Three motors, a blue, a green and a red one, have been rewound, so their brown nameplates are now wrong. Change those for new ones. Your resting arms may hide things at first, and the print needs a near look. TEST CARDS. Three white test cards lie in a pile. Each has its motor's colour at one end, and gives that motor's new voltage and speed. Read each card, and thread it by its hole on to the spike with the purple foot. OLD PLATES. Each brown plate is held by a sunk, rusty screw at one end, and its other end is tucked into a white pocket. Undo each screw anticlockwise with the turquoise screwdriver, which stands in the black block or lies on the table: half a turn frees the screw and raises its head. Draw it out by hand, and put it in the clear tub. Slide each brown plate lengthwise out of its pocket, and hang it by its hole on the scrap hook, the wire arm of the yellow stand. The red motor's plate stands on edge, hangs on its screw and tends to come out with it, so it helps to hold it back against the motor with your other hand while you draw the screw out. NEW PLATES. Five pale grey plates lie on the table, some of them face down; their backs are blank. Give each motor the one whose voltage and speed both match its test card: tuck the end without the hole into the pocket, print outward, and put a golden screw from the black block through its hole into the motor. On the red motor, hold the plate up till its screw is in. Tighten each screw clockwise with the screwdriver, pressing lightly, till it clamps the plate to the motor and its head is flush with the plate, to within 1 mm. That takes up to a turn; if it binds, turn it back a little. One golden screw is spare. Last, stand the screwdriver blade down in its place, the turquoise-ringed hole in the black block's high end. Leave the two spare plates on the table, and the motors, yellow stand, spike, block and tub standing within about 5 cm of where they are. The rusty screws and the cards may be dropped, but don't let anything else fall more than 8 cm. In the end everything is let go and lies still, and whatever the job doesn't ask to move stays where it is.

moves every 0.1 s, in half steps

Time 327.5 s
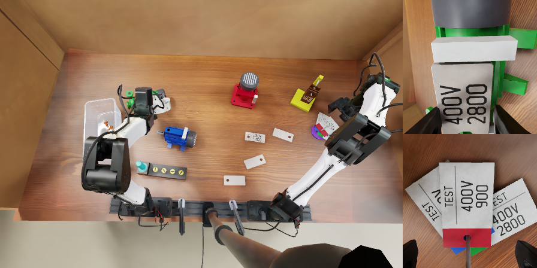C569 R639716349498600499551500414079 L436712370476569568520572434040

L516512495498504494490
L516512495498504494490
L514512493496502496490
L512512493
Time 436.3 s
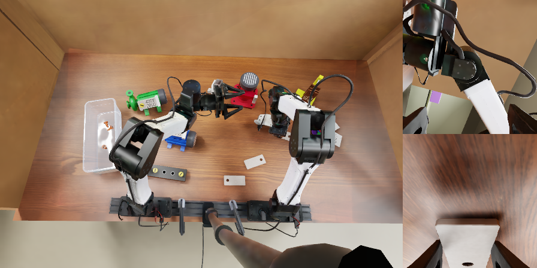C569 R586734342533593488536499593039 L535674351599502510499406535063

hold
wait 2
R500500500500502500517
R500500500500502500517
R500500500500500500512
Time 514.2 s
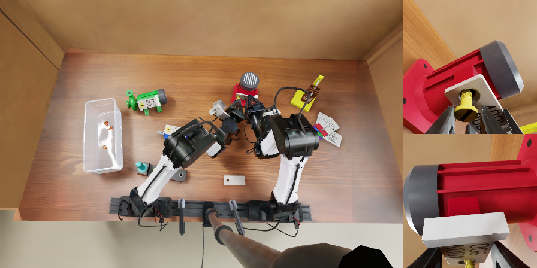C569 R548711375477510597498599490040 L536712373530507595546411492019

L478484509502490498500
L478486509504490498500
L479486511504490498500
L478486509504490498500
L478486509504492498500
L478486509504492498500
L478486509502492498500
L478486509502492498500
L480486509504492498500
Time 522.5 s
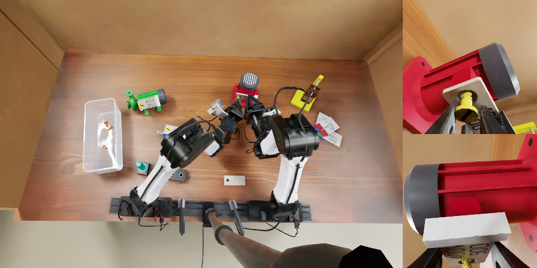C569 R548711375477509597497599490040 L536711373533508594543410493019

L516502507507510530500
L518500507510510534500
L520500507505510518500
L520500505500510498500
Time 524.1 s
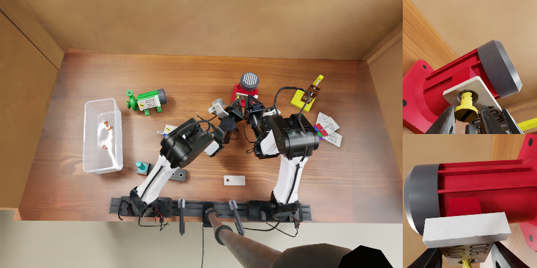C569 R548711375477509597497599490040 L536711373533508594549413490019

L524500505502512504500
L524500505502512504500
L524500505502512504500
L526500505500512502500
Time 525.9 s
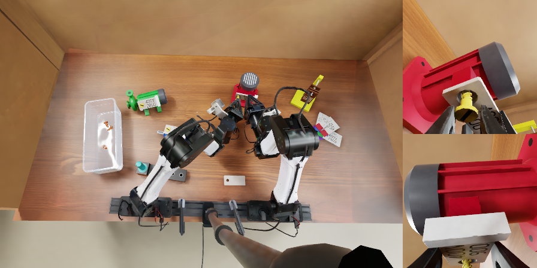C569 R548711375477509597497599490039 L536711373534508594542410493019

L526506499500514498500
L526506499502514504500
L526506497502514508500
L526506497504514510500
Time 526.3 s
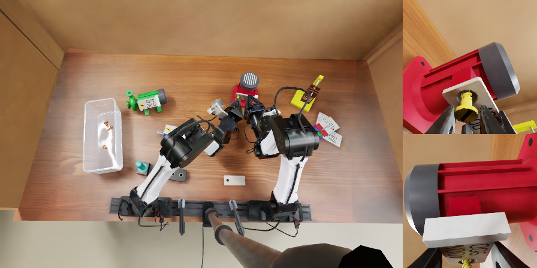C569 R548711375477509597497599490039 L536711373534508594543410492019

L526506497505514512500
L526506497505514514500
L526506497503514514500
L526506497502514510500
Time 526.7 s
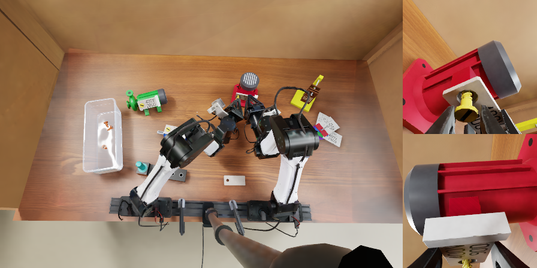C569 R548711375477509597497599490039 L536711373534508594547412491019

L528504497502514508500
L528506497500514506500
L526506497500514504500
L526504497500514504500
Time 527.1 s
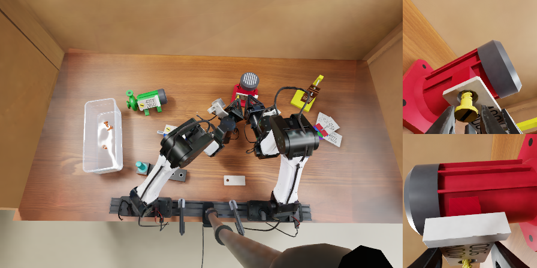C569 R548711375477509597497599490039 L536711373534508594548413490019

L528504497500514504500
L528506497500514504500
L528504497500514504500
L528506497500514504500
L528504497500514504500
L528504497500514502500
L528504497500514502500
L528506497500514502500
L522504497500512504500
L518504499500510504500
L514504499500508504500
L508504502500504504500
L512506499500506504500
L512506497500506504500
L514506495498506504500
L516506495498506504500
L516506493498508504500
L518506491500508504500
L518506491500508504500
L518506491498508504500
L518506493498508504500
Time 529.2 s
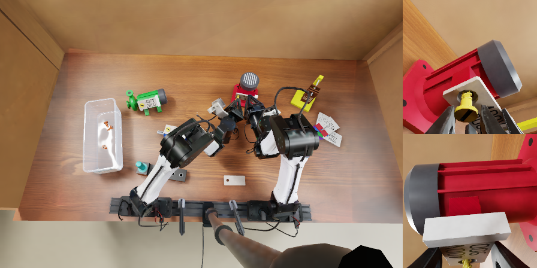C569 R548711375477509597497599490040 L536711373533508594549413490019

L518506493498508504500
L518506493500508502500
L518506493500508502500
L516506493500506502500
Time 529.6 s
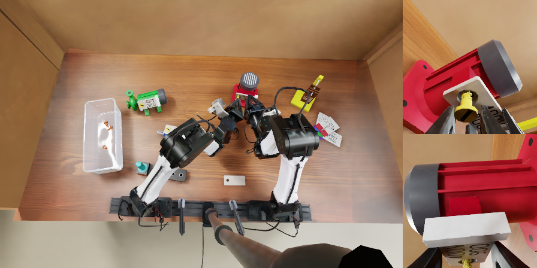C569 R548711375477509597497599490039 L535711373533508594549414490019

L516506493500506502500
L516506493498506500500
L516504493498506500500
L516504493500506500500
L514504493500506500500
L514504495498506500500
L514504495
L514504495
L514504495
L512504495
L514504495
L512504495
L514504495
L514504495
L516504493498506500500
L518506491498506500500
L519506489498508500500
L521508487498508502500
L521508487498508502500
L521508487498508502500
L521508487498508502500
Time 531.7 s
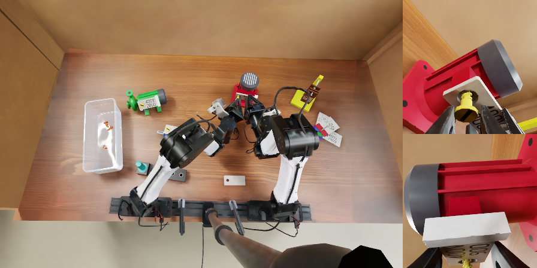C569 R548711375477509597497599490040 L536711373533509594550414490019

L521508487498508502500
L519506489498508500500
L515506489498508500500
L510510490498506500500
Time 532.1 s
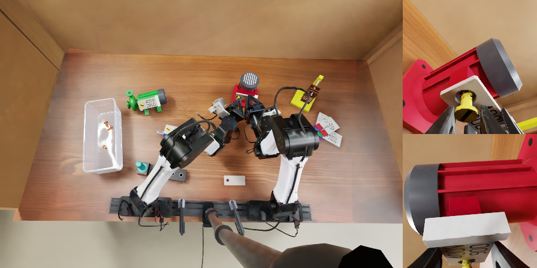C569 R548711375477509597497599490040 L536711373534509594550414490019

L508510492
L506510492
L506510492
L506508492
L506508492
L506508494
L506508494
L506508494
L504508494
L504508494
L504508494
L504506496
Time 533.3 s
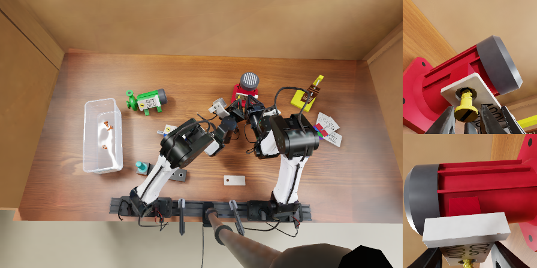C569 R548711375477509597498599490040 L537711373535509593550414490019

L502506496
L502506496
L502506496
L502506498
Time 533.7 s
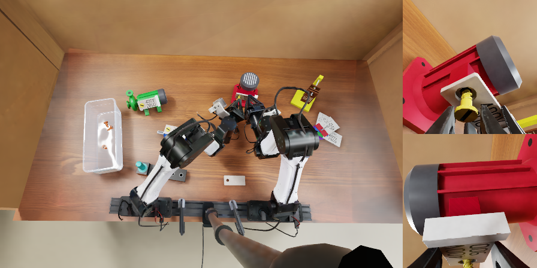C569 R548711375477509597498599490040 L537711373535509593550414490019

L502506498
L502504498
L502504498
L502504498
L502504498
L502504498
L502504498
L500504500
L498504502
L494504504
L494502504
L492502506500498502500
L490502508
L490502508
L490502508
L490502508
L490502508
L490502508
L490502508
L490502508
L492500506
L492500506
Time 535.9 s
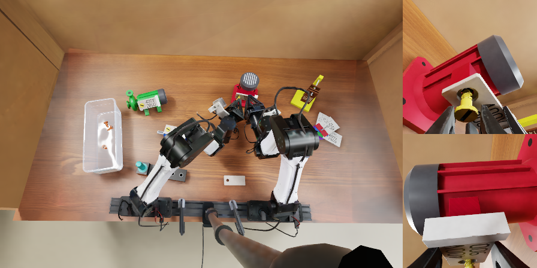C569 R548711375477509597498599490040 L537711373535509593550414490019

L492500504
L494500504
L496498502
L496500502
L496500502
L496500502
L496500502
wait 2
L498496502
L498494502502498502500
L498494504502500504500
L498496504504500508500
L498494506504502508500
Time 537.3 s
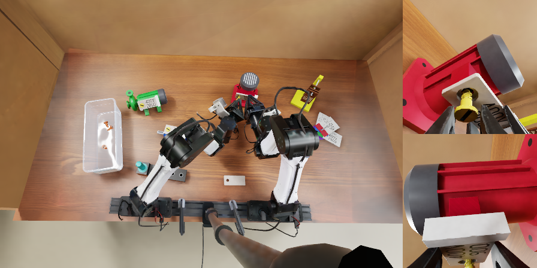C569 R548711375477509597498599490040 L537711373535509593552415489019

L498494506504502508500
L498496506504504508500
L498494508504504508500
L498494508504504510500
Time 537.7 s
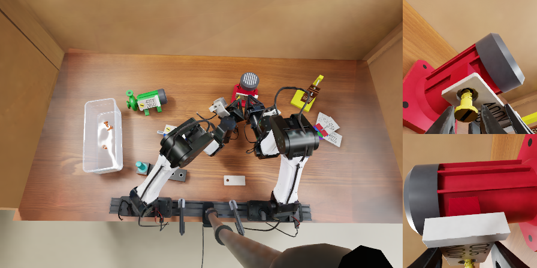C569 R548711375477509597498599490040 L537711373536509593556418487019

L498494510504504510500
L498494508504504506500
L500494508
L498496508
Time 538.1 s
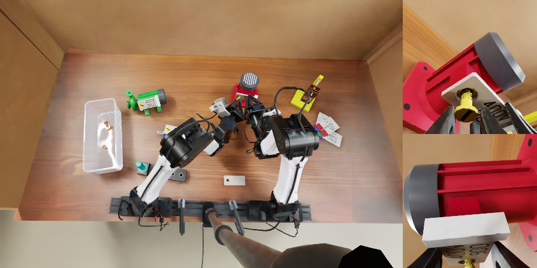C569 R548711375477509597498599490040 L537711373536509593559420485019

L498494508
L500496508
L498494508
L498494510
L498494508
L498494510
L498494508
L500494508
L498494508
L498494508
L495490512500500494500
L489486515499496488500
L485480517501492484500
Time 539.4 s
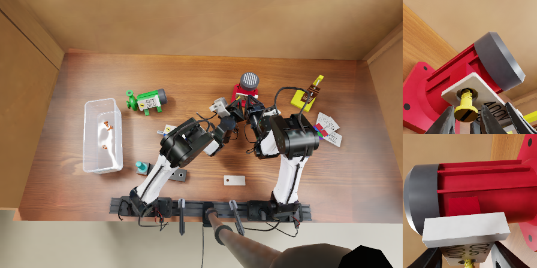C569 R548711375477509597498599490040 L537711373536509593558420485019

L479476517501488480500
L479476517499488478500
L479478519499488476500
L479476519499488474500
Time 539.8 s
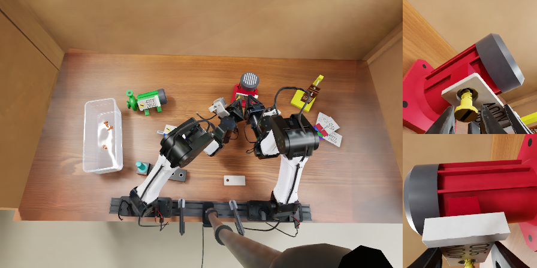C569 R548711375477509597498599490040 L537711373536509593553416487019

L479476519499488474500
L481478519501490486500
L483480519504492496500
L485480519508492506500
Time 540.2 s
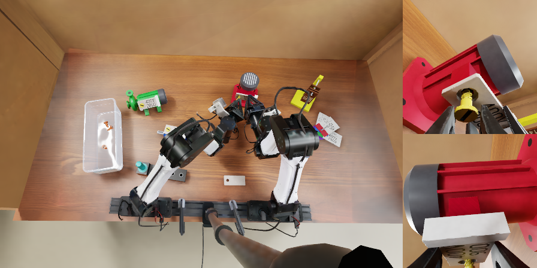C569 R548711375477509597498599490040 L537711373536509593550414489019

L485482519509494512500
L485484519511494515500
L487484521511496517500
L485484521506494508500
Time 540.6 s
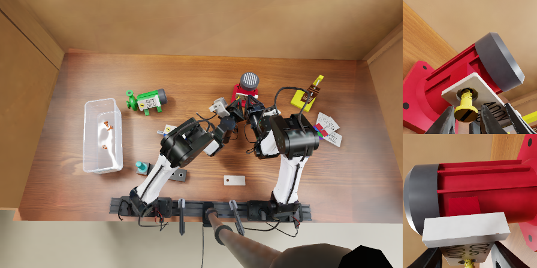C569 R548711375477509597498599490040 L537711373536509593557419486019

L485484523502494496500
L485484523499494488500
L487484523497492482500
L487484523497492478500
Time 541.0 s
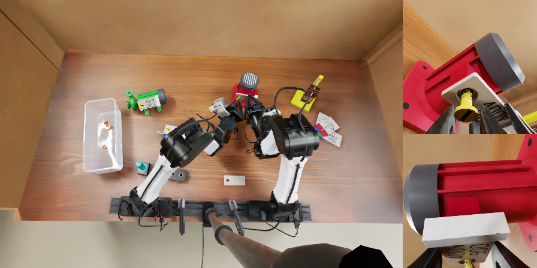C569 R548711375477509597498599490040 L537711373536509593556418486019

L485484525495492476500
L485484525497492480500
L485484525499494484500
L487484525499494488500
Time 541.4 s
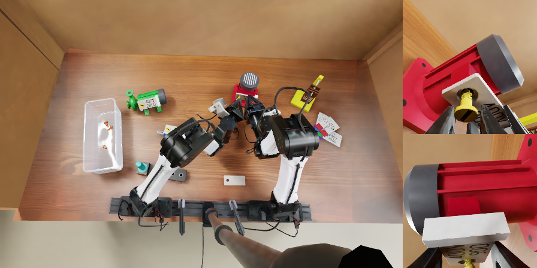C569 R548711375477509597498599490040 L537711373536509593551415488019

L487484525500494490500
L487484525502494492500
L487484525502494492500
L485484525502494492500
L485484525502494492500
L487484525502494492500
L487484525502494492500
L487484525502494492500
L485484525502494492500
L485484525502494492500
L487482521504494494500
L487480517504494496500
L487478515506492496500
L487476511508492498500
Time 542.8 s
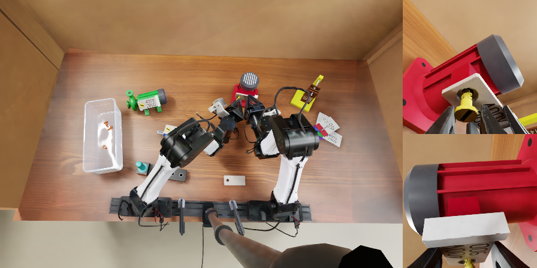C569 R548711375477509597498599490040 L537711373536509593551415488019

L487476511506492494500
L487476511504492490500
L487476511501492486500
L488476511501492482500
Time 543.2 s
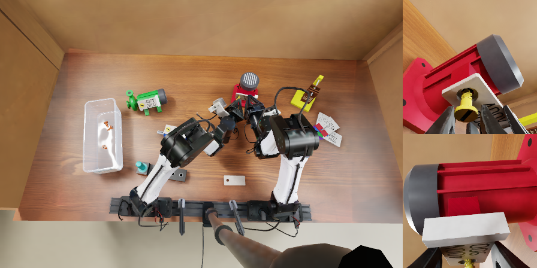C569 R548711375477509597498599490040 L537711373536509593550414488019

L488476511501492482500
L488476511501492486500
L488476511503492488500
L488476511503492488500
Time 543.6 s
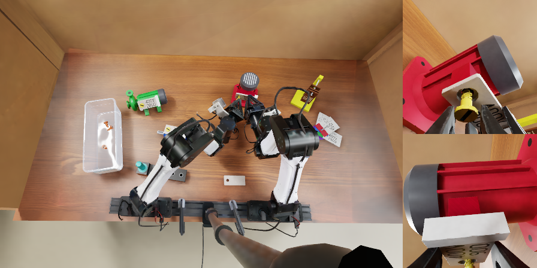C569 R548711375477509597498599490040 L537711373536508593548413489019

L488476511504492490500
L488478511504494492500
L488478511504494492500
L490482508502494496500
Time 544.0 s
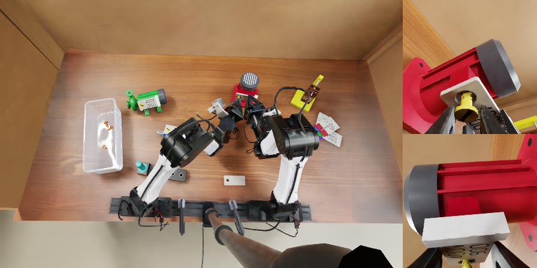C569 R548711375477509597497599490040 L536711373535507593546412490019

L492484508502496496500
L492484508
L492484508
L492484506
L494484506
L494486506
L494486506
L494486506
L494486506
L494486506
L494486506
L494488506
L496488506
L496488504
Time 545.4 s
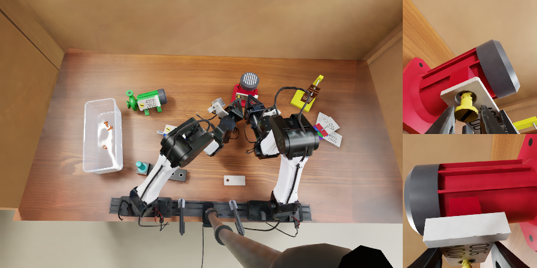C569 R548711375477509597497599490040 L536711373535507593545411490019

L496490504
L496490504
L496490504
L496490504
L496490504
L496490504
L496492504
L496492504
L496490504
L496490504
L496492504
L498492504502498500500
L498494504
L500496502502500502500
L502498502502502504500
L502500502
L504502500500502506500
L504502500500502506500
L504500502
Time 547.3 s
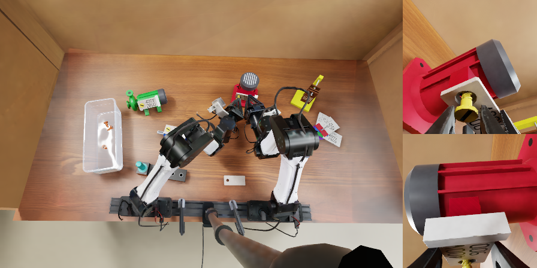C569 R548711375477509597497599490040 L536710373535508593546412490019

L504502502
L504502502
L504502500
L504500500
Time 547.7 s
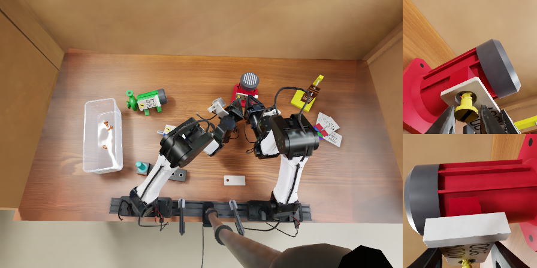C569 R548711375477509597497599490040 L536710373535508593547412490019

hold
hold
hold
hold
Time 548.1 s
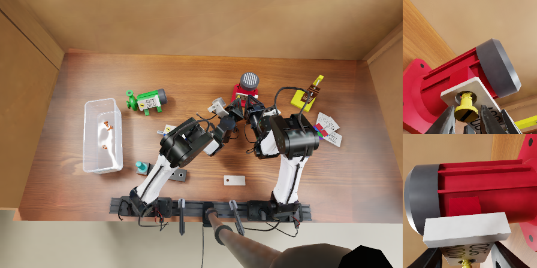C569 R548711375477509597497599490040 L536710373535508593548413490019

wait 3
L504502500500502498500
L504502500
L506504500498502496500
L506504500498504494500
L506504500496504494500
L508506498496504494500
L506504496496502494500
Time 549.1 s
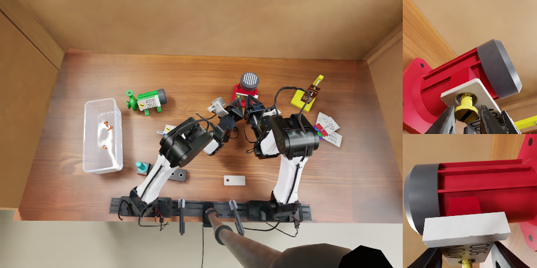C569 R548711375477509597498599490040 L536711374536509593547412490019

L506504496
L506504496
L506504496
L506504496
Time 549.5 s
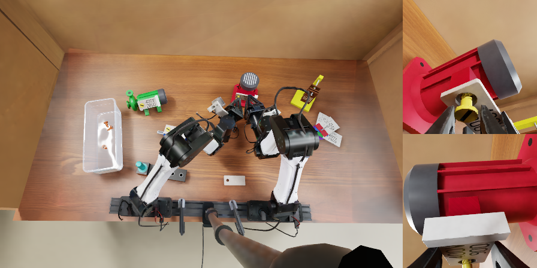C569 R548711375477509597498599490040 L536711374536509593545411491019

L506504496
L506504496
L506504496
L504504496
